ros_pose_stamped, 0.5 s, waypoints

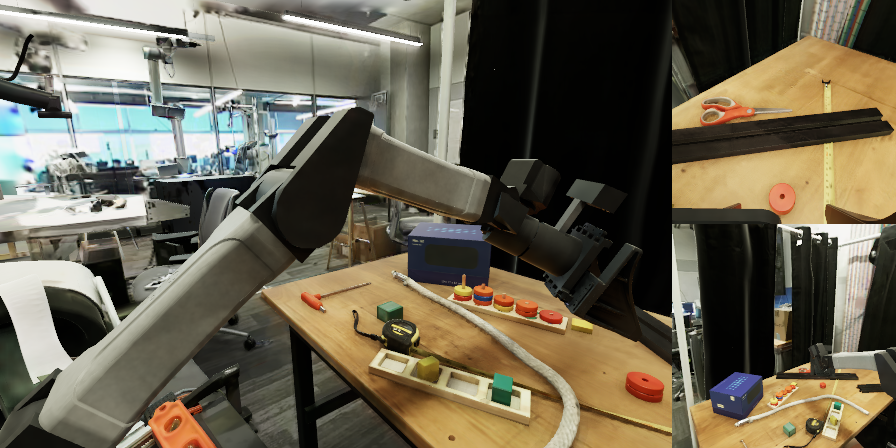R 591 -236 104, 45 -78 -44, -86 -51 2, 73. Camera 55 -304 330, 63 75 -21, 76 -65 -3
pose: {position: {x: 0.5906, y: -0.2361, z: 0.1040}, orientation: {x: 0.740, y: -0.415, z: 0.457, w: 0.267}}
gripper: {position: 0.0733}

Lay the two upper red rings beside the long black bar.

pose: {position: {x: 0.5905, y: -0.2369, z: 0.1021}, orientation: {x: 0.741, y: -0.416, z: 0.454, w: 0.267}}
gripper: {position: 0.0738}
